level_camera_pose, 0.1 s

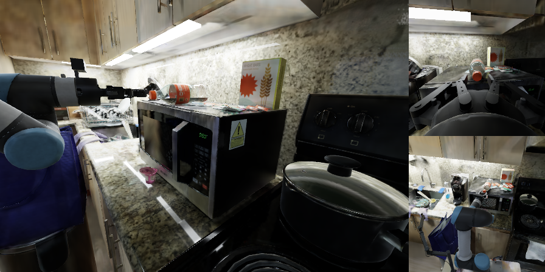R -206 12 532, 85 -1 53, 53 0 -85, 52. Camera 337, 1 26 96, 100 -4 0
R449503383585499553553500415052

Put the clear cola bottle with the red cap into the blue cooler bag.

R455504387585500553553500415052
